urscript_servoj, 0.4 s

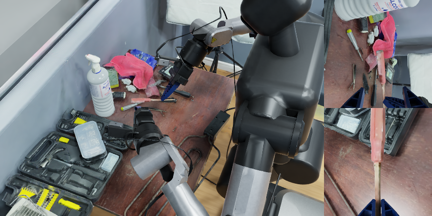R joints -28 -53 32 -123 115 -55 118, 363 -34 156, 32 66 -68, 49 -73 -48, 6. L joints 1 55 0 -131 -103 -44 -143, 390 136 234, 59 -68 -43, 12 -45 88, 41. Camera 22 746 1131, 26 -58 -77, -91 -41 0
servoj([-0.4946, -0.9233, 0.5508, -2.1497, 2.0113, -0.9640, 2.0589]) # right
rq_move(241) # right
servoj([0.0203, 0.9518, -0.0062, -2.2811, -1.7984, -0.7732, -2.5027]) # left
rq_move(153) # left

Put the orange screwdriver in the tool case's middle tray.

servoj([-0.5526, -0.7679, 0.5816, -2.2006, 2.1854, -1.0619, 2.3378]) # right
rq_move(255) # right
rq_move(155) # left
